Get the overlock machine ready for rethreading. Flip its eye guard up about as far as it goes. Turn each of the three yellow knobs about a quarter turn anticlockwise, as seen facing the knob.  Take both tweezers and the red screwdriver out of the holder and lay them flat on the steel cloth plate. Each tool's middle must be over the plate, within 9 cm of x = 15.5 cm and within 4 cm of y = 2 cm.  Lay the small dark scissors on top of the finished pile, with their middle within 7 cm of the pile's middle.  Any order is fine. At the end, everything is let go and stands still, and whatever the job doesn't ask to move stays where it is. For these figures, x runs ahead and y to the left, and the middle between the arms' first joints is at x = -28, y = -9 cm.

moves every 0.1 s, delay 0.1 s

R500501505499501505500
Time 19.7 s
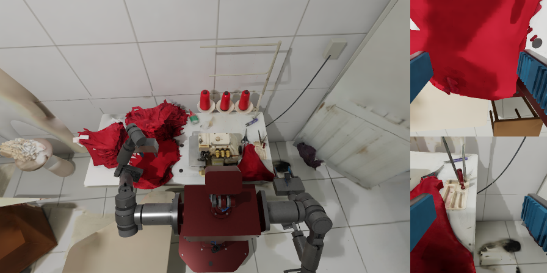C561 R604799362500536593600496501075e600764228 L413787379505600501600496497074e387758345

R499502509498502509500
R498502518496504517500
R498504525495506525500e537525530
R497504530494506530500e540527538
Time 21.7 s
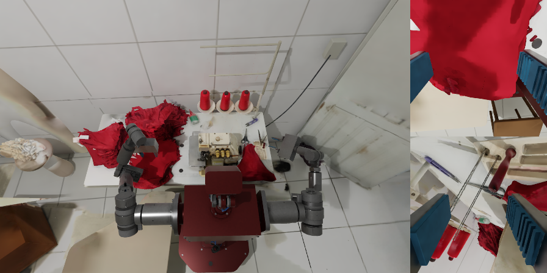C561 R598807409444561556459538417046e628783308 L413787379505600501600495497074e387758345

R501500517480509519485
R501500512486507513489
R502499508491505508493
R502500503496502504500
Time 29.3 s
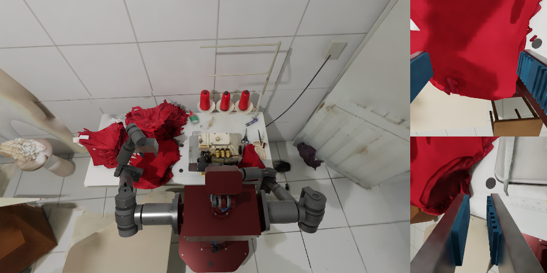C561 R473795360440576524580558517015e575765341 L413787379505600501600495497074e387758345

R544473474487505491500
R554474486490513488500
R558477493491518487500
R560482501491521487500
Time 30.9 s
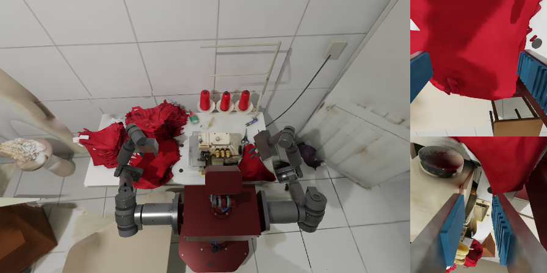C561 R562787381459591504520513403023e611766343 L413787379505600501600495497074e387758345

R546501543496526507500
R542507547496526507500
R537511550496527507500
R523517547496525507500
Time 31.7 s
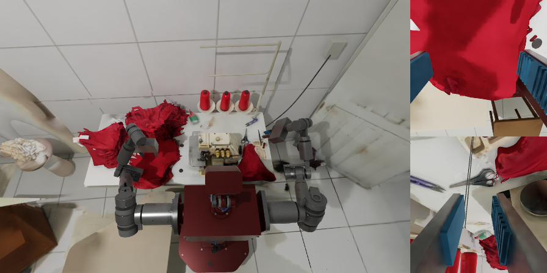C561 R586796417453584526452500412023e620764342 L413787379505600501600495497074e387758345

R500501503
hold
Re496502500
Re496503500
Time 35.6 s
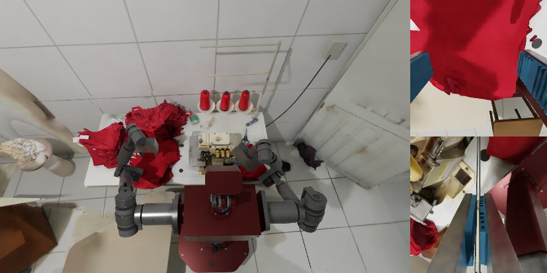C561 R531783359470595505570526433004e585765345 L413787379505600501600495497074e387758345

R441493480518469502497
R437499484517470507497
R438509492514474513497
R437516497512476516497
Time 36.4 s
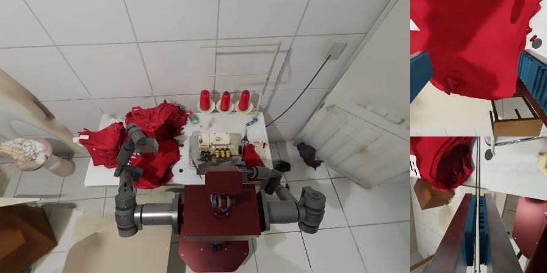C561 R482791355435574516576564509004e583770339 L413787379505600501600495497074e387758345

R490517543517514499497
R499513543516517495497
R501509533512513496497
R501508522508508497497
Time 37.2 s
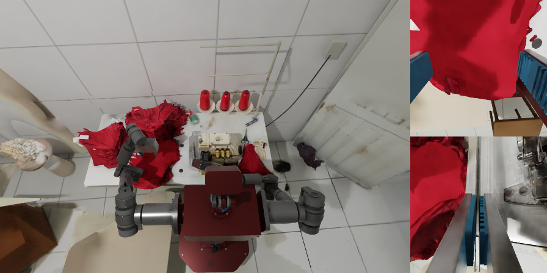C561 R478802378447567552580559506007e579773334 L413787379505600501600495497074e387758345

hold
hold
hold
hold
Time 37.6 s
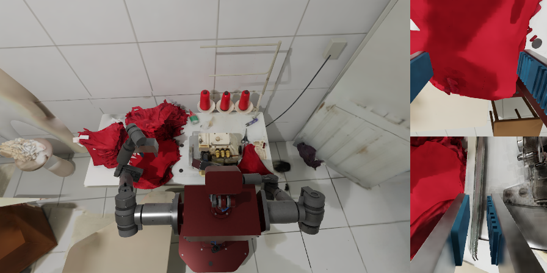C561 R478802378447567552580559507015e579773335 L413787379505600501600495497074e387758345

hold
hold
hold
hold
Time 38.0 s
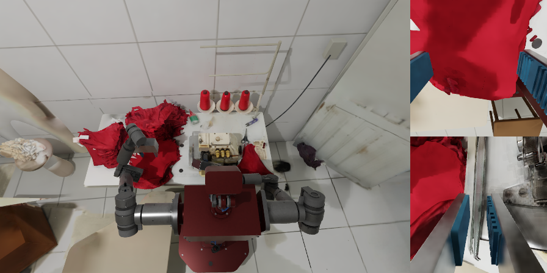C561 R478802378447567552580559507015e579773335 L413787379505600501600495497074e387758345

R500494495499499500500
R500487491498498500500
R499486480494492502500
R498488469489487504500
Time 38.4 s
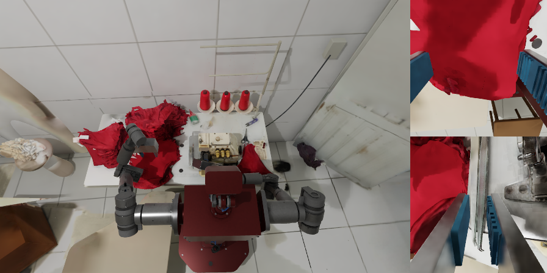C561 R478799375445568549580560508015e580772336 L413787379505600501600495497074e387758345

R503486456483484504500
R508483446480482503500
R526476458483493495500
R543470472487504487500e491474522
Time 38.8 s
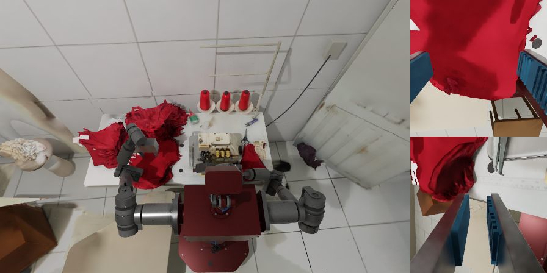C561 R481793356436574518576564508015e584769340 L413787379505600501600495497074e387758345

R552471485490512484500
R558476494490518482500
R561483502489522484500
R561489507488525487500e495493504
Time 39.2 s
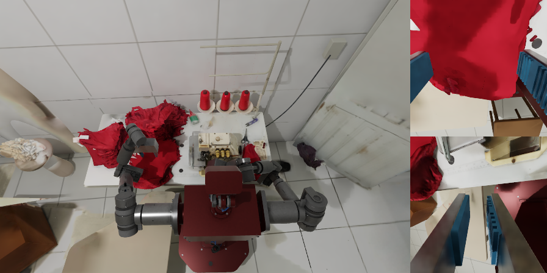C561 R504782351458590515588544481015e581759347 L413787379505600501600495497074e387758345

R560499515484528493506e511507499
R557506519482528498506
R557514524482529502509
R555517527483529506506
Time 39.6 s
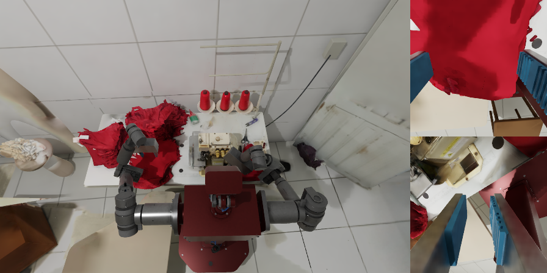C561 R529782358470595507574527439022e587761347 L413787379505600501600495497074e387758345

R555518526486528508505
R556518525489526509500
R556518525492525510500
R557518524494525510500
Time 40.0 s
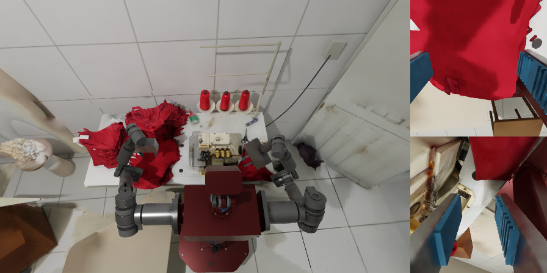C561 R552790368460592501541519411029e607770340 L413787379505600501600495497074e387758345

R556518523496524510500
R556518523497524511500
R556519525497524511500
R554519527497525511500
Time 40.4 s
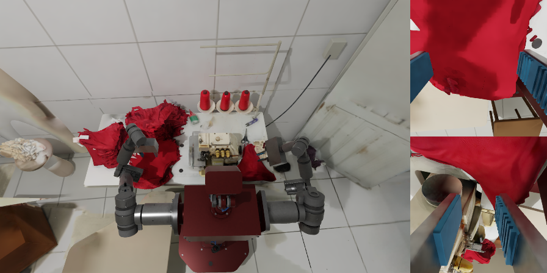C561 R575797379448584512504517401029e623777326 L413787379505600501600495497074e387758345

R549522533497526513500
R545525537496527513500
R528526540496526512500
R513526543497524511500
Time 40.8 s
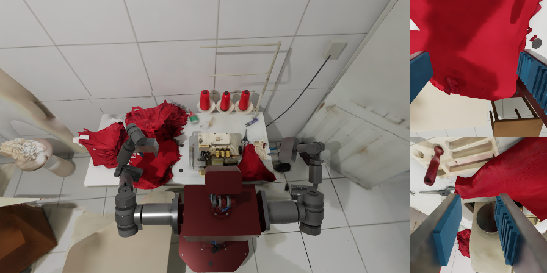C561 R594807394442575530463509407029e628780317 L413787379505600501600495497074e387758345

R504520533499516508500
R501513521499510505500
R500506510499505503500
R500501503
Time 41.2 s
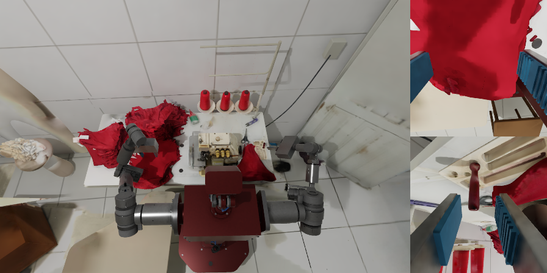C561 R597814406442570541444502417029e625782317 L413787379505600501600495497074e387758345

R500500500
Re495502501
Re495502501
hold
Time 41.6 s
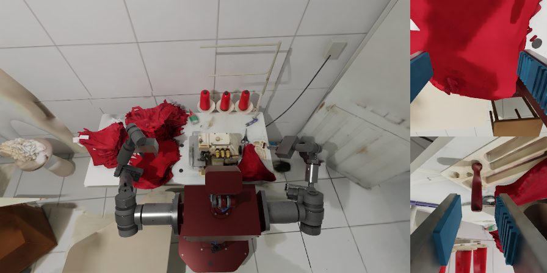C561 R597814406442570542443501418029e624782317 L413787379505600501600495497074e387758345

hold
hold
R494508505
R488516510
R485518512
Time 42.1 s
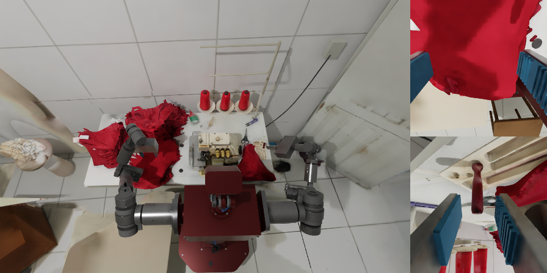C561 R595816408442570542442501418029e622783318 L413787379505600501600495497074e387758345

R485518512
R491510507500500500471
R496503502500500500471
R499500500500500500487
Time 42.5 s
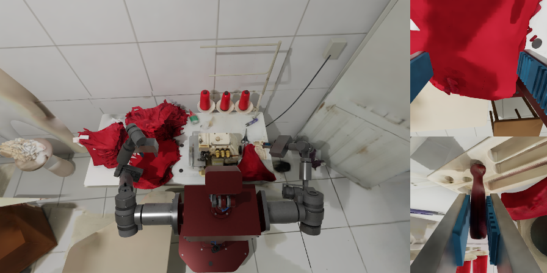C561 R590822412442570542443501418013e618783320 L413787379505600501600495497074e387758345

R500500500500500500487
R500500500500500500487
hold
R499491500
R499481501
R496469501501499499490
R494462499501498498490
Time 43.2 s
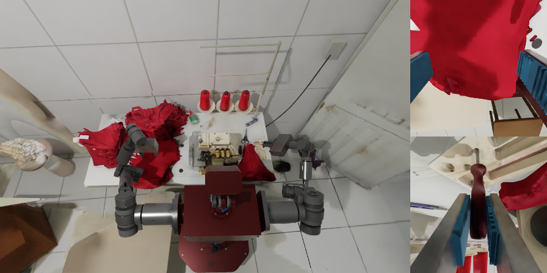C561 R590817412442570542443501418013e619782321 L413787379505600501600495497074e387758345

R486461493504493494490
R479463488506488490490
R469465478509481485490
R461464471511475480490
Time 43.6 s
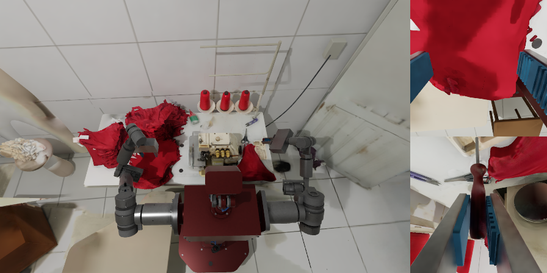C561 R583800408445574539455513412013e619779326 L413787379505600501600495497074e387758345

R456470465509472480490
R456475461507471481490
R457484456503471484490
R457490453499472486490
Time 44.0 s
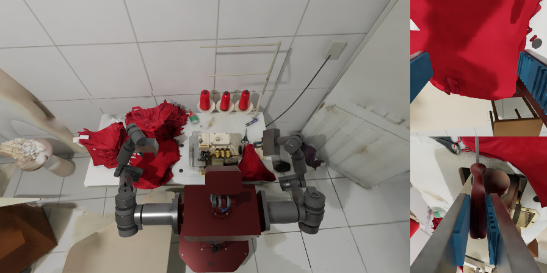C561 R565789392453584527500531405013e613774334 L413787379505600501600495497074e387758345

R457495450496473487490e463488521
R457497449495472488490e458489518
R455495453500471489490
R452492457505471490490
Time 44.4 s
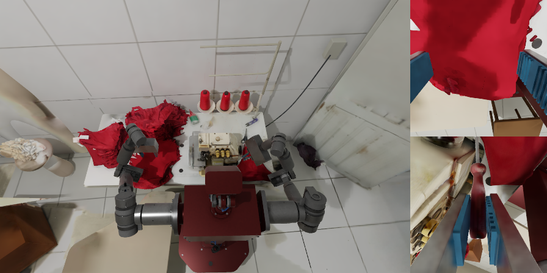C561 R547787371463593506544523413013e599768343 L413787379505600501600495497074e387758345

R448488463512470492490
R446484468517468494490e463476512
R442488473518468498490e471479509
R439493477518467502490
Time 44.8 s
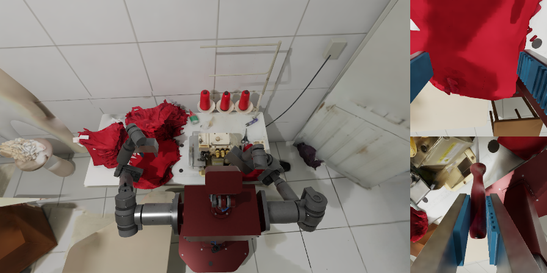C561 R525782356471595509579529447013e583762347 L413787379505600501600495497074e387758345

R437503484516468509490
R437512489512468514490
R441523499510473516490
R444530506509478517490
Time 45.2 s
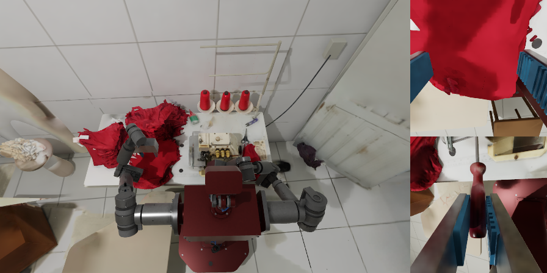C561 R497784349451587511587549498013e579762345 L413787379505600501600495497074e387758345

R460530523512492511490
R474527538515504506490
R489519544517512499490
R500514545516517495490
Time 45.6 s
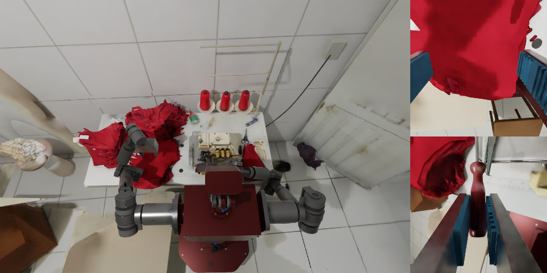C561 R482796361440577523580558515013e582770339 L413787379505600501600495497074e387758345

R501509534513513496490
R501508523509509497490
R500510514504505498490e499497503
R500513508502502499490e503497504
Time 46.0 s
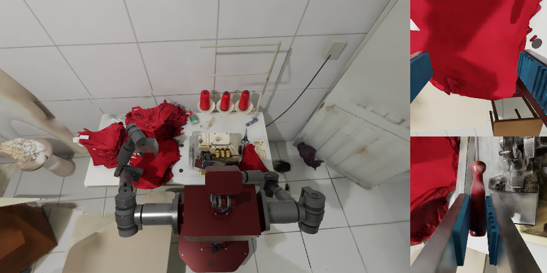C561 R483800374450574545585552509013e579770338 L413787379505600501600495497074e387758345

R500507504501501500514
R500502501500500500509
hold
hold
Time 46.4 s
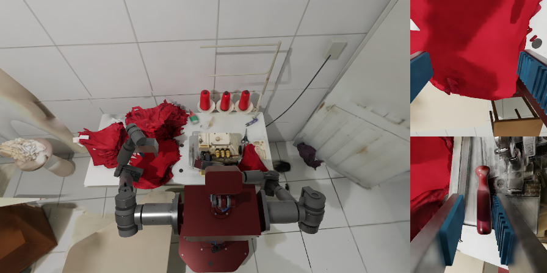C561 R482803375451574546586551509023e580770338 L413787379505600501600495497074e387758345

hold
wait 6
R500493496499499500500
R500485491498497501500
R498484478492490504489
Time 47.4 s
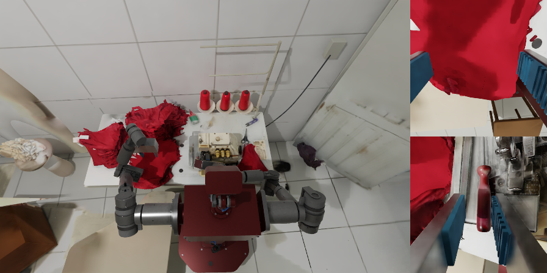C561 R483801374450574545585551509022e580769339 L413787379505600501600495497074e387758345

R497487467486484505489
R503484469494476502484
R507479472503469499487
R512480490516473495500
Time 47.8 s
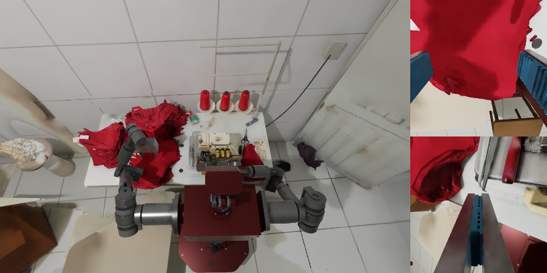C561 R482794361438576520578555530000e586766343 L413787379505600501600495497074e387758345

R514481506527478493500
R515483514532480492500e508496504
R515483517532482493500e508504498
R513485516527485494500
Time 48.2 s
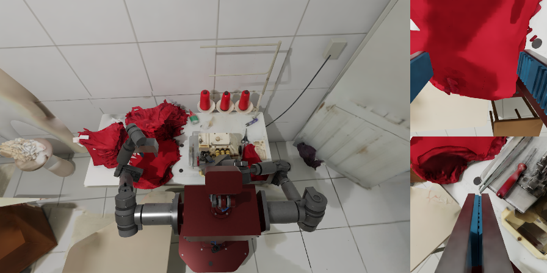C561 R488786363438573528564527571000e591761348 L413787379505600501600495497074e387758345

R511485517523488495500
R507483519514493497500e503503498
R504481521507496499500e495507496
R501484514
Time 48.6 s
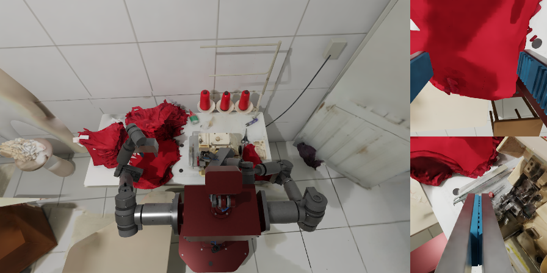C561 R492779371437567539553501585000e595760349 L413787379505600501600495497074e387758345

R500487509
R500487506e488502498
R500486505e485505496
R499488505
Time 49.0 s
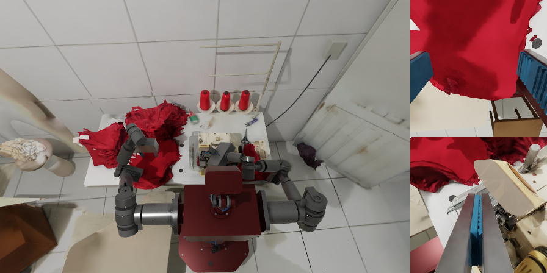C561 R492773375437567539553500585000e592760349 L413787379505600501600495497074e387758345

R500489508
R500492511
R500495513e495500500
R500498507e495502498
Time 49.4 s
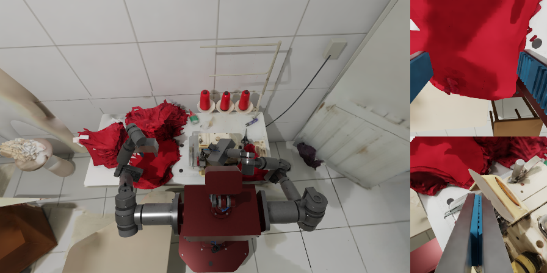C561 R492770379437567539553500585000e590759349 L413787379505600501600495497074e387758345

hold
hold
hold
R504500492
R507501483
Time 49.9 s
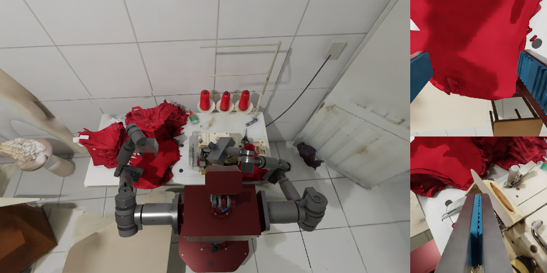C561 R492769379436567539552500585000e589760349 L413787379505600501600495497074e387758345

R517503475494505501500
R525504470489511502500
R531505480482517503500e489516487
R534505491476522504500e488513488
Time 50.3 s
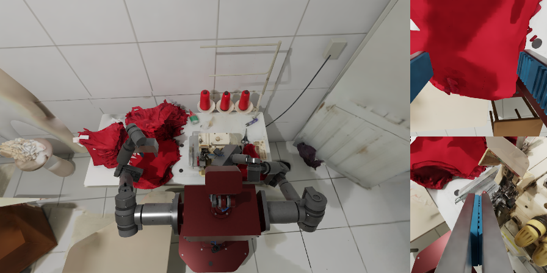C561 R501770370440570538562511578000e589763346 L413787379505600501600495497074e387758345

R534505496473525505500
R534505499473526505500
R533506502475527506500
R533507504476527506500
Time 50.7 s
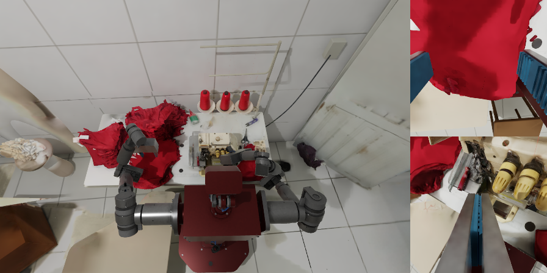C561 R516772369447579531583540538000e586767343 L413787379505600501600495497074e387758345

R534509506478529506514
R534509508479530506506e512506497
R533510509481531507500e515505497
R534510511483532506500
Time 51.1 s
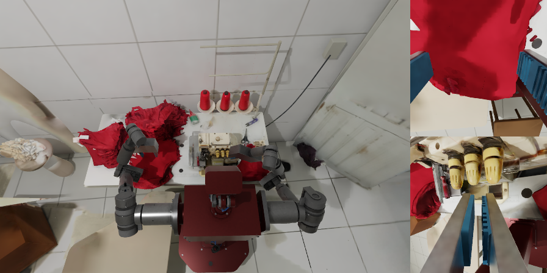C561 R529776372452584526583553484005e587770341 L413787379505600501600495497074e387758345

R534511512484533505514
R533512512484534505514
R532513514485534505512e514504497
R532513515487534505507e517503498
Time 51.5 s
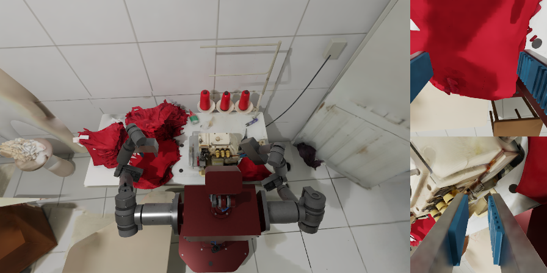C561 R544780377458587528558549434019e591773339 L413787379505600501600495497074e387758345

R532513518488535505510
R529514520488535506508
R526515524490535508509
R524516526492535509506
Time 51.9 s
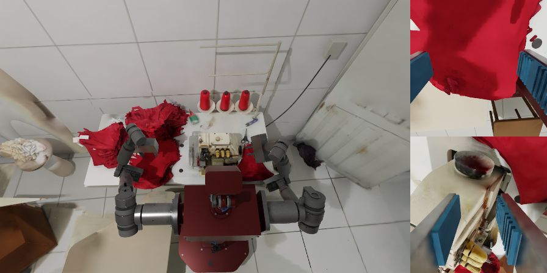C561 R556786385466589531511537408033e595775337 L413787379505600501600495497074e387758345

R521517529494535510500
R518518533495536511500
R515519536497536512500
R513519539499535512500
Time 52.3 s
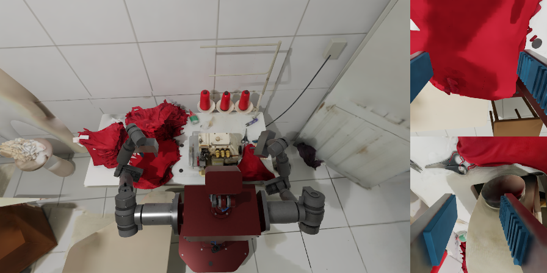C561 R566794399472587540455526414037e594779332 L413787379505600501600495497074e387758345

R510520542501535513500
R507521544502535513500
R506523545502535513500e490503494
R505524545503534512500e491500498
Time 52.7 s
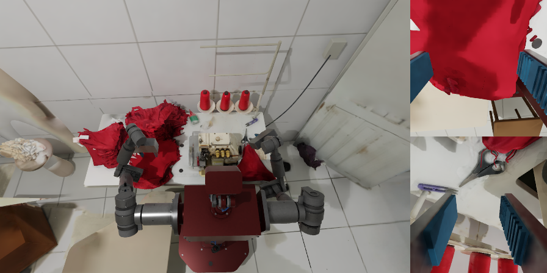C561 R569802417481582554414512451037e589781328 L413787379505600501600495497074e387758345

R499528543503529510500
R491531540502523508500
R488524526501512504500
R488516514e504496506
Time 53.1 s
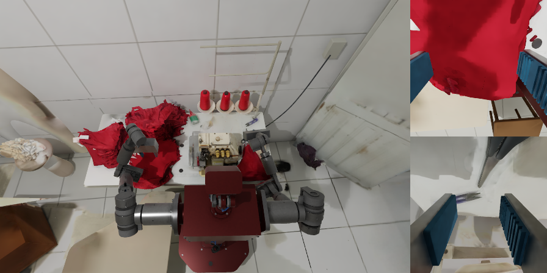C561 R568815434493578562401500489037e584780329 L413787379505600501600495497074e387758345

R493508506e508498504
R499503501
hold
hold
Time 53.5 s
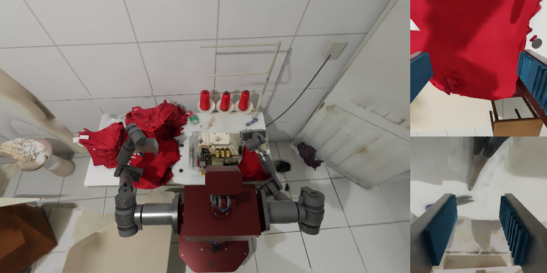C561 R565818436493578562401499490037e584779330 L413787379505600501600495497074e387758345

hold
R501506505
R502514510500501500500
R502520513500502500500
R502522514500503500500
R501519509e508497505
